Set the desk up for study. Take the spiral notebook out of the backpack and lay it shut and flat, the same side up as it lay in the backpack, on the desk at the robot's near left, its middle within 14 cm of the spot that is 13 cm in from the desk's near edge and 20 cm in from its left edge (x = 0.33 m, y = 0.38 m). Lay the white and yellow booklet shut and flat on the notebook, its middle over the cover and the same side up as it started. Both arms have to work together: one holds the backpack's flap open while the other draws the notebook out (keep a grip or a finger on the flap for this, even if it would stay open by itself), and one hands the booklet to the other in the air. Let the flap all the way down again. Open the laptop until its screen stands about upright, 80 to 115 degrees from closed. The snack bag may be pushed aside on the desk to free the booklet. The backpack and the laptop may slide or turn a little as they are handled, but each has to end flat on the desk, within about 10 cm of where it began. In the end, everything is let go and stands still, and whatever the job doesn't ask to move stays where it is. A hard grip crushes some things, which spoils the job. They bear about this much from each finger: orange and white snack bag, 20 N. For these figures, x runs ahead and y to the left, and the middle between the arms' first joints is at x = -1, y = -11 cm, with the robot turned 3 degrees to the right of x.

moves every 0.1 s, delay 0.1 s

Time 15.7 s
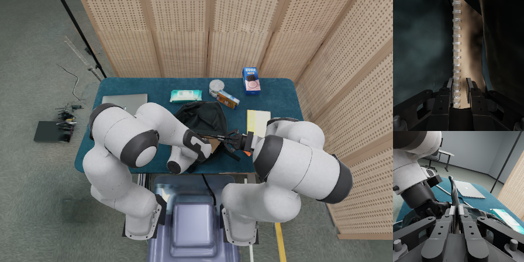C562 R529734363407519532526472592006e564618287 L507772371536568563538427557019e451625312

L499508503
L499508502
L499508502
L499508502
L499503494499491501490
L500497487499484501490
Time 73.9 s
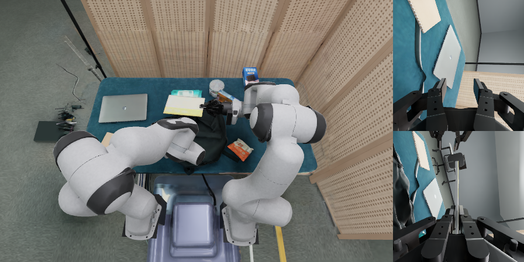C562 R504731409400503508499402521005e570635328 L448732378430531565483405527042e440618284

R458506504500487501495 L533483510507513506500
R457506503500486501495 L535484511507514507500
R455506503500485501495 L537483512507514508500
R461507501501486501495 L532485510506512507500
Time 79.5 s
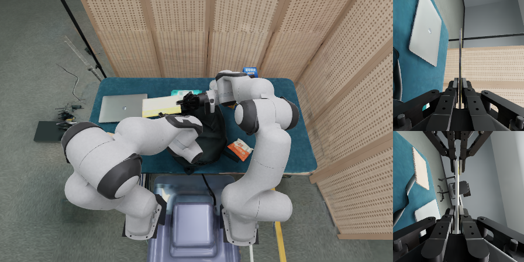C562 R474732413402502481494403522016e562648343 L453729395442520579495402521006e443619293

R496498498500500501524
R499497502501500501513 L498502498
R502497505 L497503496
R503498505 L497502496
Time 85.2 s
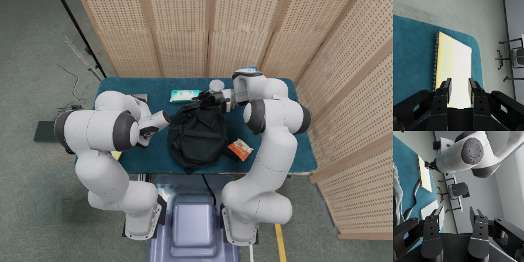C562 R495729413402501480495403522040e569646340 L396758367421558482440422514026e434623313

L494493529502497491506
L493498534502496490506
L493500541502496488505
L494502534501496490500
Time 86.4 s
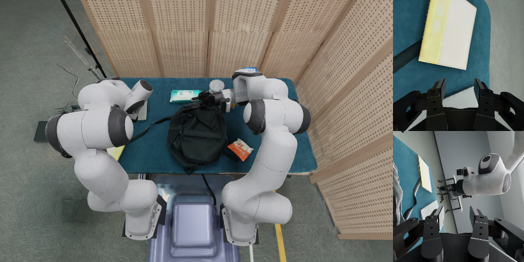C562 R495729413402501480495403522040e569646340 L390751399441580488419441505043e429624316

L493514541501497490500
L494516543501497489500
L493517549501497488500
L494516541501498490500
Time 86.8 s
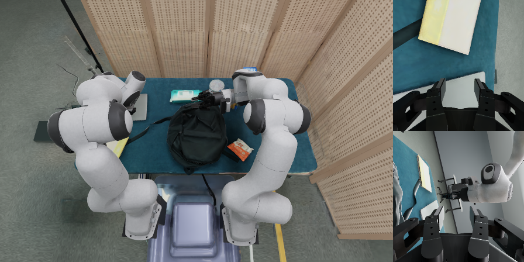C562 R495729413402501480495403522040e569646340 L388751410449585489414449502044e427627321

L493519543501498490506
L494521544501498489506
L494522549502498488505
L496521541501498490500
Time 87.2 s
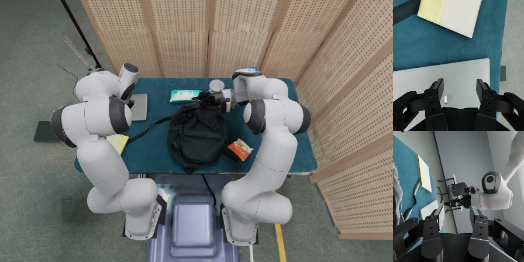C562 R495729413402501480495403522040e569646340 L385752421457590492410457500050e424630328

L496523544501498489500
L498525546501498488500
L498527551502498487500
L498525542502498489500
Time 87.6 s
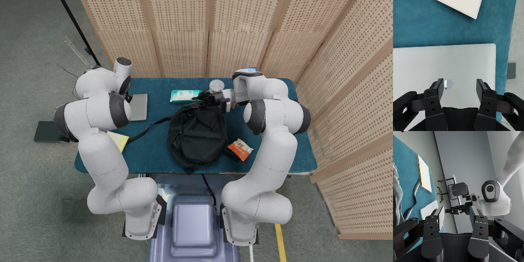C562 R495729413402501480495403522040e569646340 L383754433465594494406465498050e421636335

L498527544502498489500
L498528546502498488500
L499528551502498486500
L500525542502498488500
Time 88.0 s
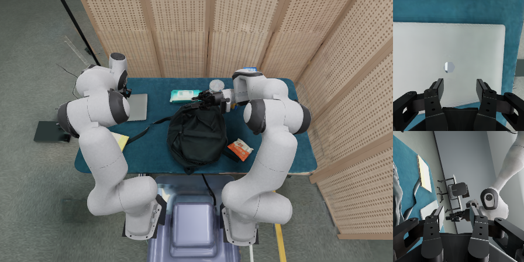C562 R495729413402501480495403522040e569646340 L380758444474596498404474497050e417643342

L499527543501498488500
L499527544501498487500
L500527546501498486500
L501525541500499488500
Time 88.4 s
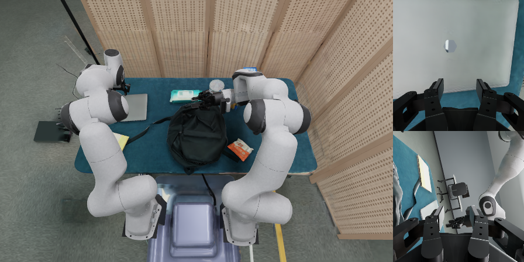C562 R495729413402501480495403522040e569646340 L378761455483598501402483495050e412651348

L501525537500499489500
L503524533500499489500
L504522530500498489500
L505520526500498490500
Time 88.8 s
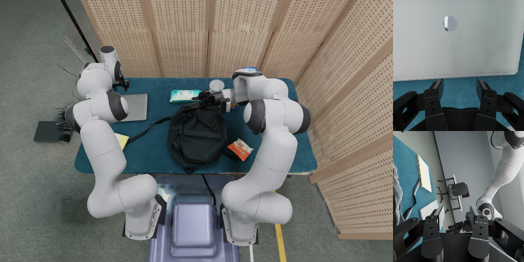C562 R495729413402501480495403522040e569646340 L376764465489599503401489494050e409661353

L505519522500499491500
L506518519500499492500
L507517516499499492500
L507516514499499492500
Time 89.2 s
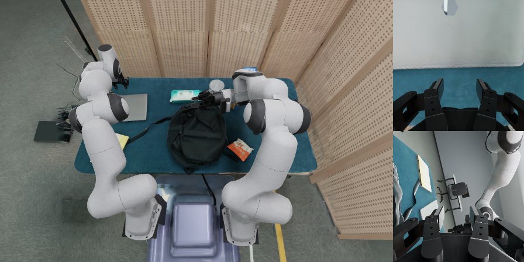C562 R495729413402501480495403522040e569646340 L375766470492600504400493494050e407668356

L507516513499499492500
L507516513499499492500
L508516510499499493500
L508516507499500494500
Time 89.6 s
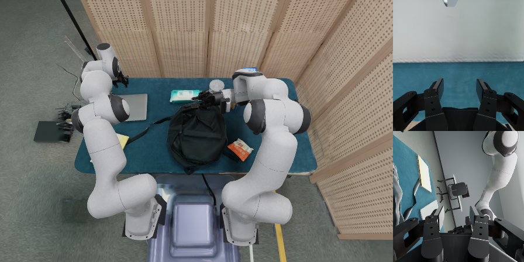C562 R495729413402501480495403522040e569646340 L374766473495600504400495493050e407672357

L509515504499500494500
L510514502499500494500
L510513501499499494500
L510512501499499494500
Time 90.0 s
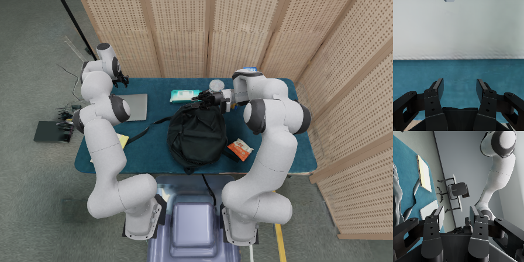C562 R495729413402501480495403522040e569646340 L375767473496600505400496493050e406674358

L508512501499500495500
L505509501499500497500
L502505502
hold
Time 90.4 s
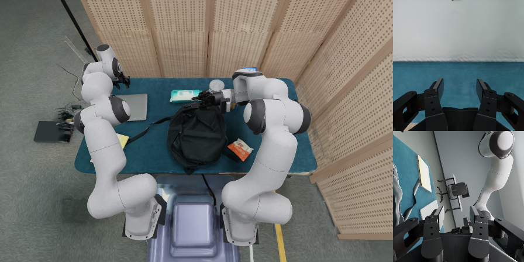C562 R495729413402501480495403522040e569646340 L377770474500600504400500493050e406677359

L500498501
L500497500
L501497499
L501499498
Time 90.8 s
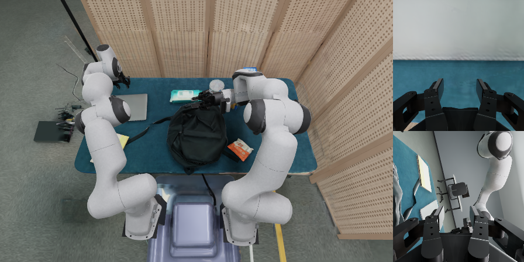C562 R495729413402501480495403522040e569646340 L377770474500600504400500493050e406678359

L501499498
L501499498
L501499498
L501499498
L501499498
L501509496
L502518494
L501526493
L500532494
L498529497
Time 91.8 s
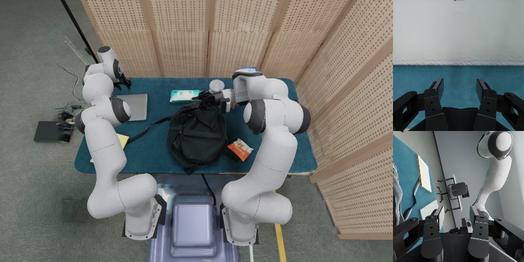C562 R495729413402501480495403522040e569646340 L378775472501600502400501494050e406678359

L496526500
L494518497
L493512494
L493508490
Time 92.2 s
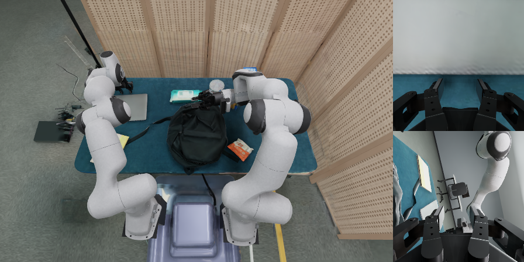C562 R495729413402501480495403522040e569646340 L379781471502600502400502494050e405679359

L493505486
L494503483
L495503479
L495496478499500502500
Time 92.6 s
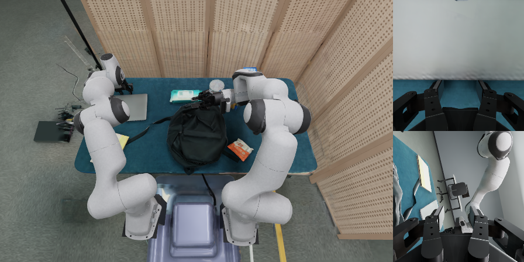C562 R495729413402501480495403522040e569646340 L379782470501600505400501494050e405676358

L496489475497500501500
L496481473494500501500
L495475474493500501500
L494471476492499501500
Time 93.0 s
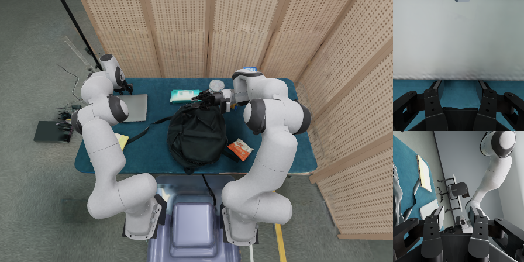C562 R495729413402501480495403522040e569646340 L379779468501600504400501494050e405672357

L494471479491499501500
L493479488493499501500
L493487498496499501500
L493496509
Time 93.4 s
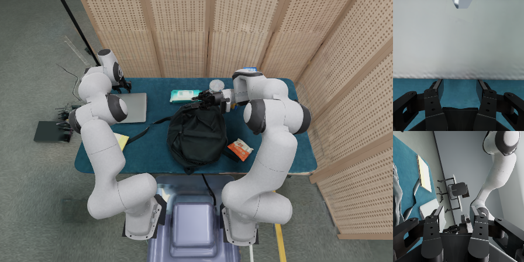C562 R495729413402501480495403522040e569646340 L379772466501600500400501494050e405670356

L492502516
L492505518
L493512519
L494518517502500501500
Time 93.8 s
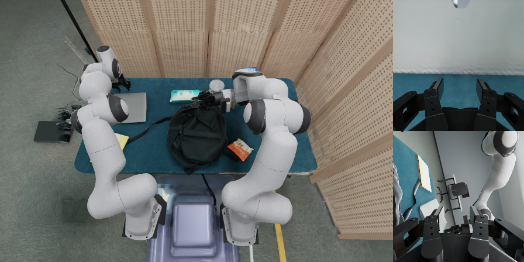C562 R495729413402501480495403522040e569646340 L378770468501600498400501494050e405673357

L495520514
L495519510
L495516509502500502500
L495514509503500502500
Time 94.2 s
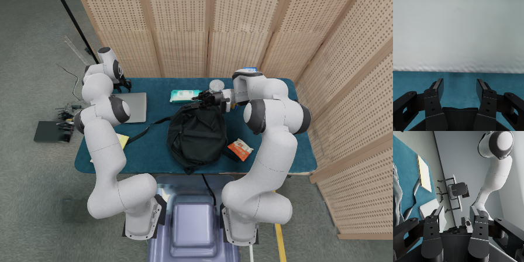C562 R495729413402501480495403522040e569646340 L379775469502600498400502494050e405677359

L495513510503500502500
L495511509503500502500
L495509509502500502500
L494507509502500502500
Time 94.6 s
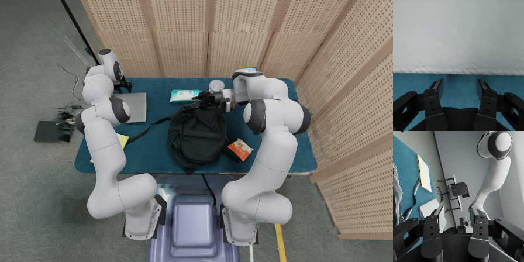C562 R495729413402501480495403522040e569646340 L379777469502600498400502494050e405678359

L494506509502500503500
L495505508502500503500
L495505508502500502500
L495505507502500502500
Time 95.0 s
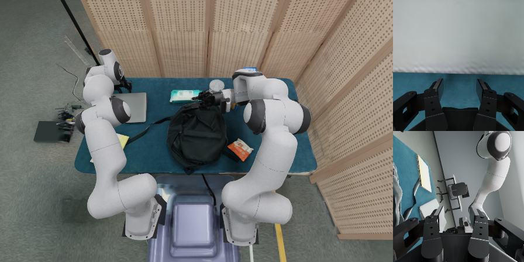C562 R495729413402501480495403522040e569646340 L379777470502600499400502494050e405679359

L495504505
L495503503
L496501501
L497499500
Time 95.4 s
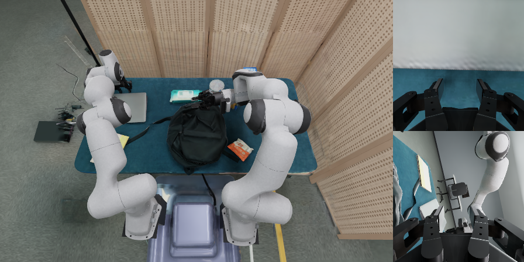C562 R495729413402501480495403522040e569646340 L378779471501600500400501493050e405681360

L499498499
L500498499
L500499498
L500499498
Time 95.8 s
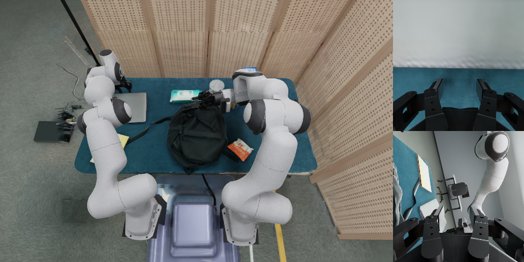C562 R495729413402501480495403522040e569646340 L377779472500600501400500494050e405681360

L500499498
L500499498
L500499498
L500499498
L500499498
L501499490
L502498483500502500500
L503498477
L503497473
L503495471
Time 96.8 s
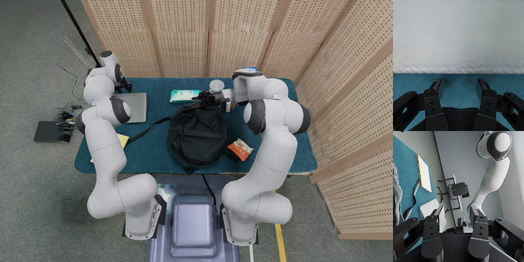C562 R495729413402501480495403522040e569646340 L377779469500600501400500495050e405677359

L502494470498501499500
L503488472495500499500
L503482474493500499500
L503478473489500499500
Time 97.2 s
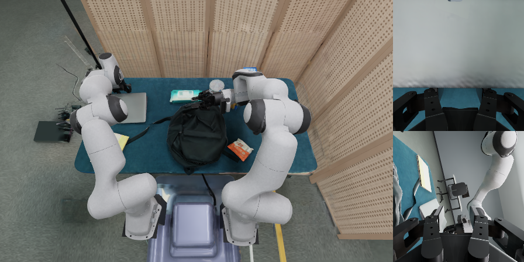C562 R495729413402501480495403522040e569646340 L377777465499600500400499495050e405671356

L503475470486500498500
L503471468485500498500
L502469469484500498500
L503465467484500498500
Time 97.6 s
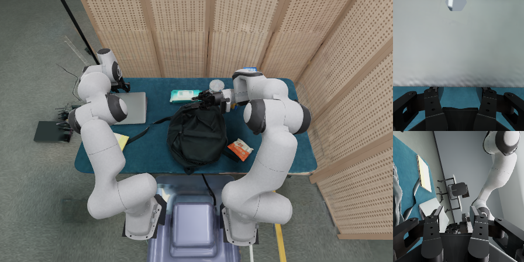C562 R495729413402501480495403522040e569646340 L378770460500600491400500495050e406668355

L503462465484500498500
L503457459486500499500
L504452454489499499500
L504449449492499499500
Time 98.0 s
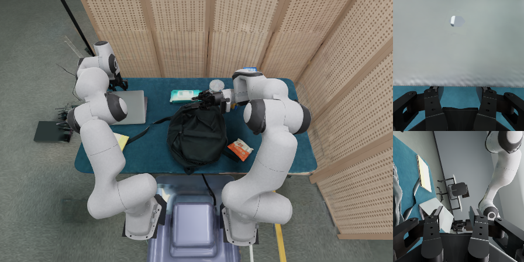C562 R495729413402501480495403522040e569646340 L378759454501598481400499495050e407663353

L504447445494498500500
L505448439497497499500
L506450434499496499500
L507458433502496499500
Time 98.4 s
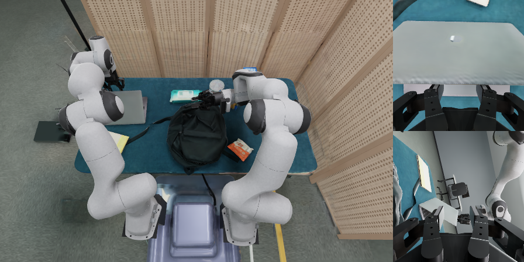C562 R495729413402501480495403522040e569646340 L378745442499597478400497494050e409650345

L509466435506496498500
L511476443506496498500
L512482442508497497500
L512485442509497497500
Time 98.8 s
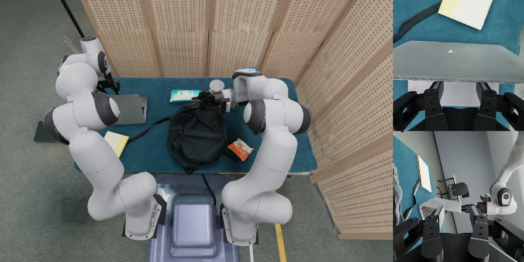C562 R495729413402501480495403522040e569646340 L377736429497599483400496491050e412635331

L512489448509498497500
L512491444510499497500
L512494442512499497500
L512495446512499497500
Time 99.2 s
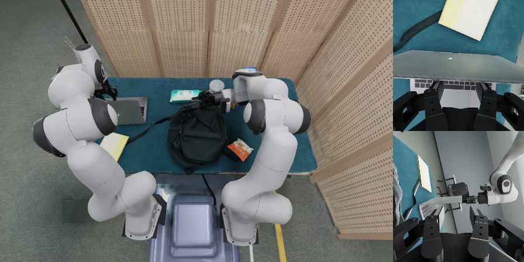C562 R495729413402501480495403522040e569646340 L378733417497600493401497490050e417626317

L511497457508499497500
L511498470504500497500
L509487495502500497500
L507477516502500497500
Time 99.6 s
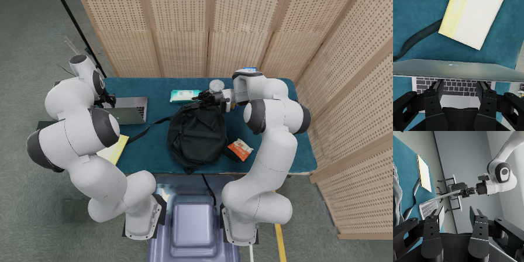C562 R495729413402501480495403522040e569646340 L379732408497600499401497489050e422622308

L506459529501500497500
L507445535501500496500
L508456529500500496500
L509473521500499496500
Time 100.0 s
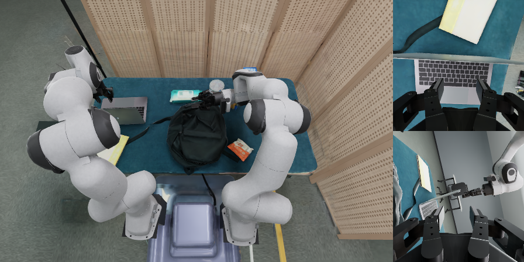C562 R495729413402501480495403522040e569646340 L378719414496600501401496490050e423621307

L510493512499499495500
L510505507499498495500
L510508506499498495500
L510506506499498495500
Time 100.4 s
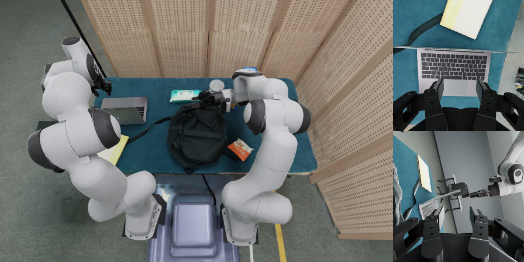C562 R495729413402501480495403522040e569646340 L378716416497600501401497490050e423622308

L508503506500499496500
L505500505
L502498503
L500498501
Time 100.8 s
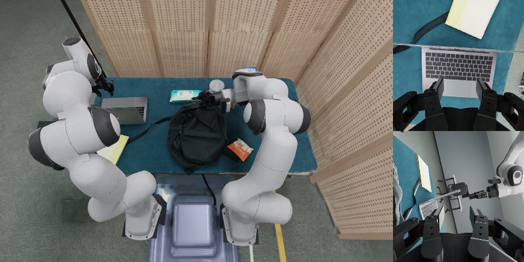C562 R495729413402501480495403522040e569646340 L380717417500600500401500489050e422622309

L500498499
hold
L499500498
L499500498
L499500498
L499500498
L499500498
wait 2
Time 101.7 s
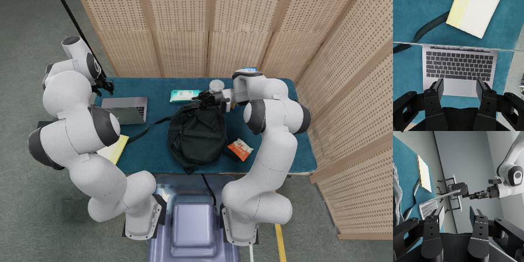C562 R495729413402501480495403522040e569646340 L380717418500600500401500489050e422622309

hold
hold
hold
hold
